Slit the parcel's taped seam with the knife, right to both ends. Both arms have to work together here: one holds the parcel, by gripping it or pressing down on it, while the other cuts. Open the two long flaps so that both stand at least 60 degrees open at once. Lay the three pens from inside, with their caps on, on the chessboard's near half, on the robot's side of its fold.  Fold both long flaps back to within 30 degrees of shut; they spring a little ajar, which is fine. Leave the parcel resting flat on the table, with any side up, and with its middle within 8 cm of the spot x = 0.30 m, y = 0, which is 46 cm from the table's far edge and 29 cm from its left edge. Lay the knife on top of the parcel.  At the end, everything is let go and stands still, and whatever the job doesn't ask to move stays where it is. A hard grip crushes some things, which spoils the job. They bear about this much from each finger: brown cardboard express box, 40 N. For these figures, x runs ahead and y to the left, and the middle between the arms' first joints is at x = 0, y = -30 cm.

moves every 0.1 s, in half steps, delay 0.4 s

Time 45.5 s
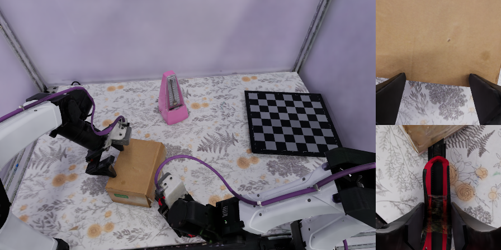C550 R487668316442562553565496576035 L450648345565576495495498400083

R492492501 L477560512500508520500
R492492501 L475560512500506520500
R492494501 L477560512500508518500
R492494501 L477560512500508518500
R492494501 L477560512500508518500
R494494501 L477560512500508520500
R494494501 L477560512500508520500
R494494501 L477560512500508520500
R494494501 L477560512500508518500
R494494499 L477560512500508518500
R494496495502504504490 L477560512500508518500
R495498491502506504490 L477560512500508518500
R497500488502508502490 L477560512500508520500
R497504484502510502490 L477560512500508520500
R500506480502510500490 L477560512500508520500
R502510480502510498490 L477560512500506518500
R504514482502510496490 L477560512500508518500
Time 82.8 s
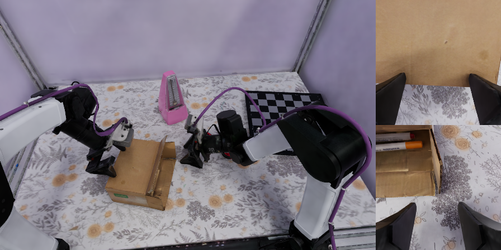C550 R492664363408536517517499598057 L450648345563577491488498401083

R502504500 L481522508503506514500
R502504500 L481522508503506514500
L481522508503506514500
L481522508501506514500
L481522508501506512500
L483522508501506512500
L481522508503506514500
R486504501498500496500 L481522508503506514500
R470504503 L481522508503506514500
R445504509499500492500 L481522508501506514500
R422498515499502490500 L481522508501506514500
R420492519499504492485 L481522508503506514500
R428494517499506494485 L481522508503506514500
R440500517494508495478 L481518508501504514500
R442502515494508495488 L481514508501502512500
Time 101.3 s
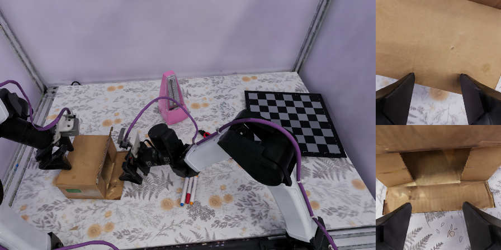C550 R446658350406532507507499600070 L413648349561578512522498403059

R443500483489500463500 L491522505499500510500
R427544483489500463500 L491522505497500510500
R435590488487502463500 L491522505497500510500
R450608493489502465500 L491522505497500510500
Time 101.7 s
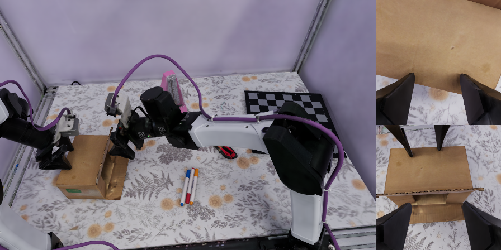C550 R442627352406532508507495600070 L413648349561578512522498403059

R478600496492504473500 L491522505497500510500
R494580497496502484500 L491522505497500510500
R514556497499502494500 L491522505497500510500
R528548497 L491522505497500510500
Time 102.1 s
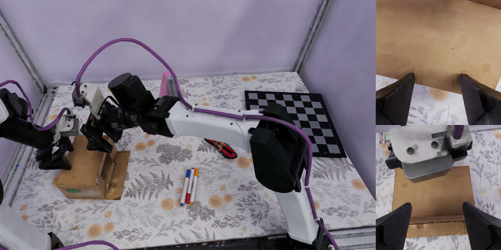C550 R430630351410543506505497600070 L413648349561578512522498403059

R543544496500500502500 L491522505497500510500
R548514498503500508500 L491522505497500510500
R546498502504500516500 L491522505497500510500
R541494508506500523500 L491522505499500510500
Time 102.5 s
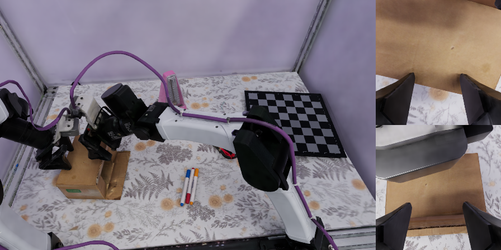C550 R431641350413549505505499600069 L413648349561578512522498403059

R521506508508498525500 L491522505499500510500
R504520504506496525500 L491522505497500510500
R478518502506496521500 L491522505497502510500
R460516502504496516500 L491522505497502510500
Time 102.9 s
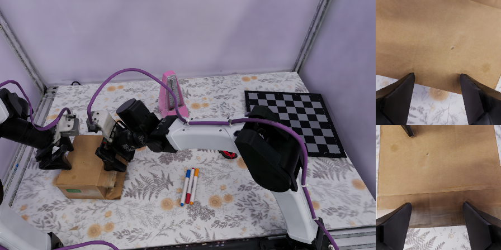C550 R440649349413550506507500600069 L413648349561579512522498403059

R449520503501498510500 L491520505497502510500
R444532501 L491522505497502510500
R452522500 L491522505497502510500
R462508496 L491522505497502510500
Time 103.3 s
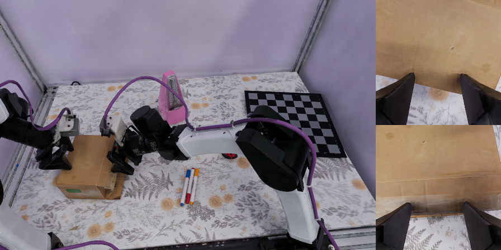C550 R440651350409542507506497600069 L413648349561579512522498403059

R476502496 L491522505497500510500
R478502496 L491522505497500510500
R490498495 L491522505497502508500
R505494494 L491522505497502510500
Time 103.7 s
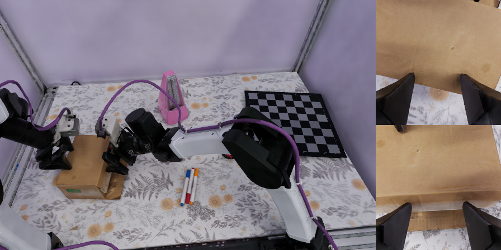C550 R436655351409542506506498600069 L413648349561579512522498403059

R541482494500504504500 L491520505497502510500
R579472493500506504500 L491520505497502510500
R593466495500506502500 L491522505497502510500
R580444501501506506500 L491522505497502510500
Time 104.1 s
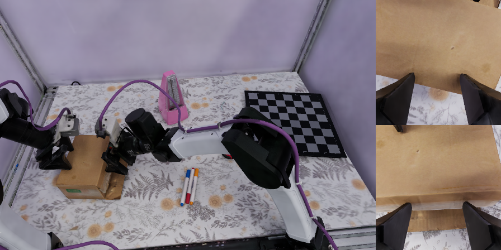C550 R436655351409542506506498600069 L413648349561579512522498403059

R545444510505504511500 L491520505497502508500
R526470502503500506500 L491520505497500508500
R513492495 L491522505497502510500
R511502495 L491520505497502510500
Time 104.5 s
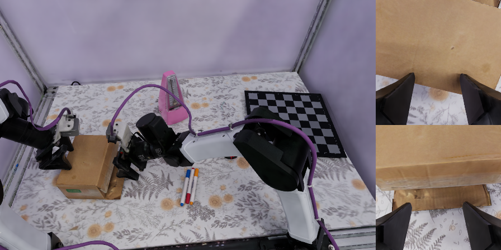C550 R447654349410543508509499600069 L413648349561579512522498403059

R511502495 L491522505497502510500
R511504495 L491522505497500508500
R510502497 L491522505497502510500
R508496499 L491522505497502510500
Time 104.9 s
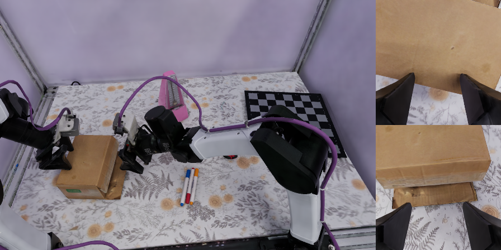C550 R449650350409540510510498600069 L413648349561579512522498403059

R504488502 L491522505497500510500
R500486502 L491520505497502508500
R498488502 L491522505497502508500
R498496502 L491520505497502510500
L491520505497500510500
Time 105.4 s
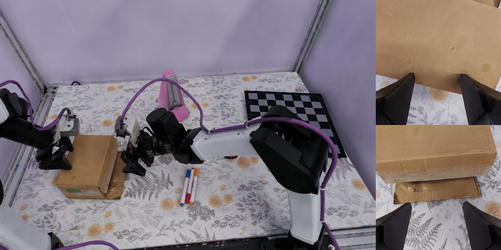C550 R450651349409542508509499600069 L413648349561579512522498403059

L491520505497500508500
L491522505497502508500
R500514500500500504500 L486522505497502510500
R500528500499500508500 L479522506497502510500
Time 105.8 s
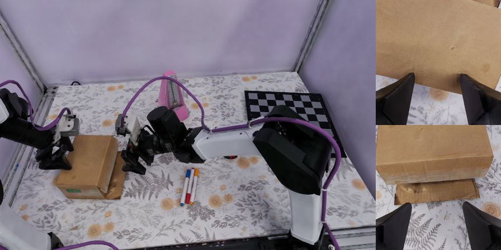C550 R450650349409540509509498600069 L413648349561579512522498403059

R502556500501498514500 L469520505497500508500
R504582500498496518500 L459520506497500508500
R502602502498496520500 L451520508499502510500
R502612500496496520500 L443522509499502512500
R496590500494498518500 L441522507499502514500
R490560499497498516500 L441522507499502516500
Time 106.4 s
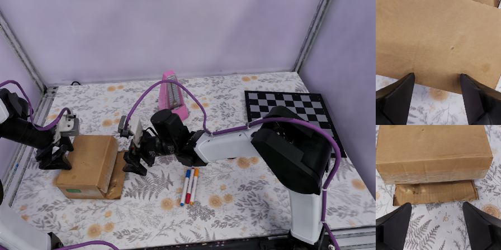C550 R450651349407535509508496600069 L413648349561578512522498403059

R486534501497498512500 L445522507498502518500
R490526499497500508500 L449522507500504520500
R496528498494500503500 L453522508500504520500
R498530498492502499500 L453522508500504522500
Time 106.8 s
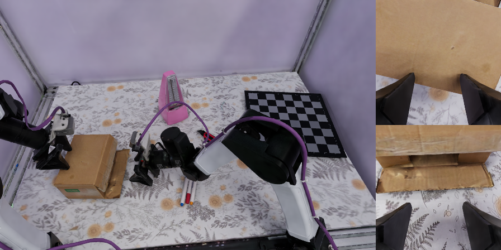C550 R451667349404528507506497600069 L411648349565575512523496403059

R500534496490502497500 L453522508500504522500
R502536496490502495500 L453524508500504522500
R502536496488502495500 L453524508500504522500
R503538494489502493500 L453522508500504522500
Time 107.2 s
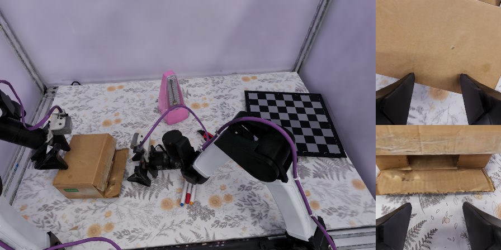C550 R450666350403523507505494600069 L411648349565575512523496403059

R503536494491502493500 L455522508500504522500
R502522496492502495500 L453522508500504522500
R500506500 L453522508500504522500
L453522508500504522500
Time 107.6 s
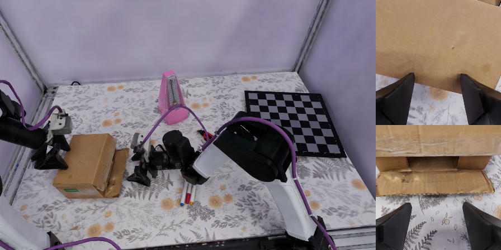C550 R450668349403523506506495600069 L411648349565575512523496403059

L453522508500504522500
L453524508500504522500
R492500501 L453524508500504522500
R484500503 L453522508500504522500
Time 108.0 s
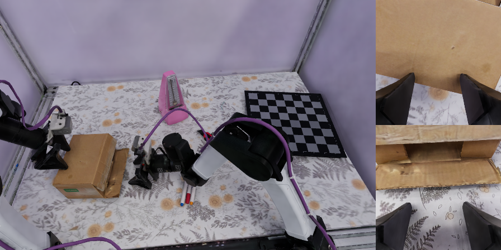C550 R450671349403525506506499600069 L411648349565575512523496403059

R470498503 L453522508500504522500
R457500506 L455522508500504522500
R452502500 L453524508500504522500
R450504493 L453524508500504522500
R462496494 L453524508500504522500
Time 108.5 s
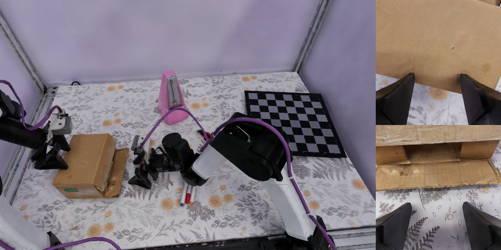C550 R449670350403524507507498600069 L411648349565575512523496403059

R470484495 L455522508500502522500
R480478498 L461522506500502520500
R484472499 L467522507500502520500
R476468498 L477524506500502522500
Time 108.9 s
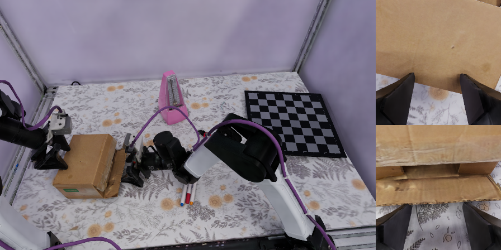C550 R442669350403524507506498600069 L411648349565575512523496403059

R468464497 L487524507500502522500
R458460498 L497524506500502520500
R456466498 L503522506500502520500
R464476497 L501522506498500518500
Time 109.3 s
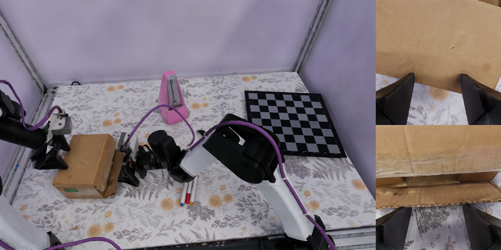C550 R441669351404526507507500600069 L411648349565575512523496403059

R474486498 L502522504497498516500
R476482496504500504500 L498522504497498512500
R478482496503500506500 L498522504497498510500
R480482496503500506500 L498522504497500508500
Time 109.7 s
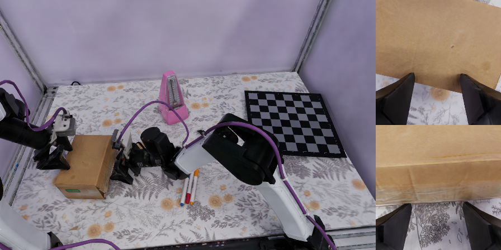C550 R437666351404527507507500600069 L413648349563577512521498402059

R482482496503498506500 L498522504497500508500
R498482496505498507500 L498522504499500508500
R518484496505498507500 L498520504499500508500
R547476494504500502500 L498520504497500508500
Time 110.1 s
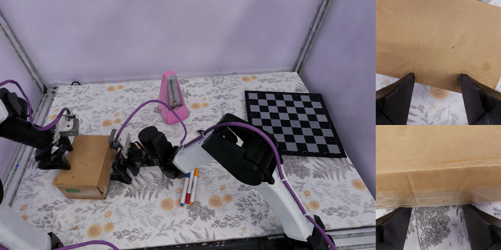C550 R436666351404528507507500600069 L413648349560579512522498403059

R573468495504500500500 L498522504497502506500
R581426497505502490500 L498520504497502506500
R572376505507504485500 L498520504497502506500
R559370510508504483500 L498520504497502506500
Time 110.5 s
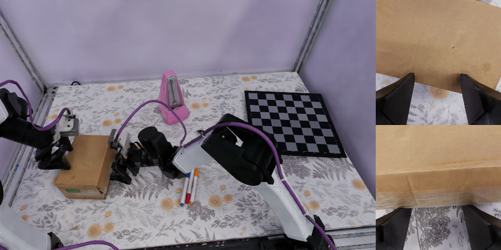C550 R437668350404528507507500600069 L413648349560579512523498403059

R556398505504504478500 L498520504497502506500
R544460504500502478500 L498520504497502506500
R538508506498502478500 L498520504497502506500
R534526505498502482500 L498520504497502506500
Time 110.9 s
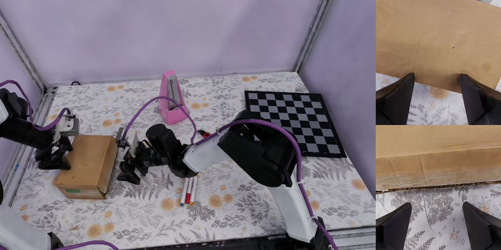C550 R445655348405531508508500600069 L413648349560579513523498403059

R529514509501502488500 L498520504497502506500
R523504510503502494500 L498520504497502506500
R521500512 L498520504497502506500
R517496510 L498520504497502506500
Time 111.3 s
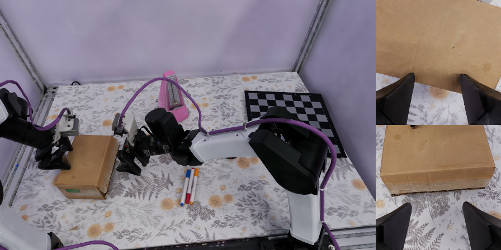C550 R447649348408538508509500600069 L413648349560579513523498403059

R514494503 L498520504497502506500
R508494497 L498520504497502506500
R505496494 L498520504497502506500
R502500496 L498520504497502506500
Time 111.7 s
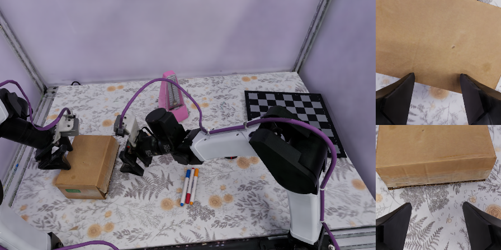C550 R449651349409540509510500600069 L413648349560579513523498403059

R500506496 L498520504497502506500
R500504498 L498520504497502506500
L498520504497502506500
L498520504497502506500
